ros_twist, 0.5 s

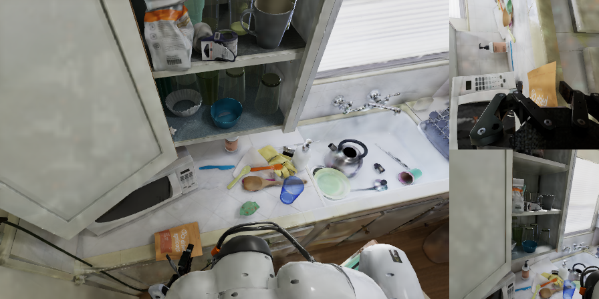R 430 318 27, 67 -68 -29, -21 21 -96, 68. Camera 171 317 1046, 49 -30 -82, -52 -86 0

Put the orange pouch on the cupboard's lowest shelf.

twist: {linear: {x: -0.001, y: 0.003, z: 0.001}, angular: {x: 0.00, y: 0.00, z: 0.01}}
gripper: {position: 0.013}
